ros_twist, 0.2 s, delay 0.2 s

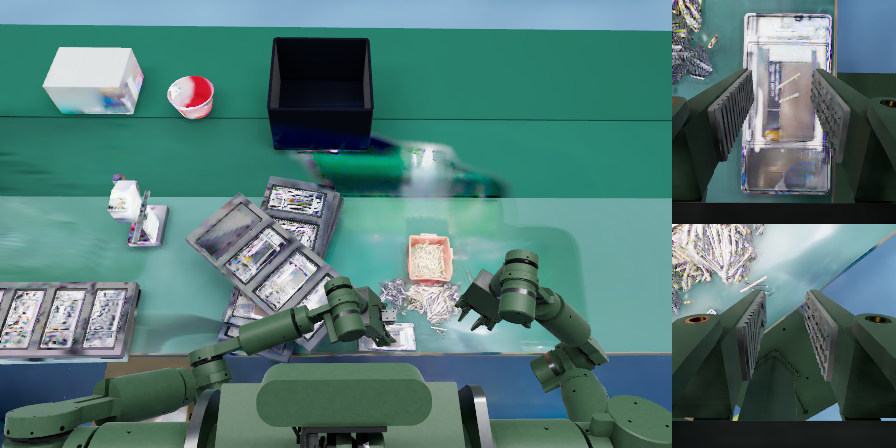R 313 -324 153, 1 0 -100, -63 -78 0, 26. L 320 -148 44, 0 -42 -91, -100 -1 0, 40. Camera -25 16 1219, 49 -2 -87, -1 -100 2

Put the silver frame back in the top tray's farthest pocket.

right_twist: {linear: {x: 0.000, y: 0.000, z: 0.000}, angular: {x: 0.00, y: 0.00, z: 0.00}}
right_gripper: {position: 0.028}
left_twist: {linear: {x: 0.001, y: 0.005, z: -0.007}, angular: {x: 0.00, y: 0.00, z: 0.00}}
left_gripper: {position: 0.039}
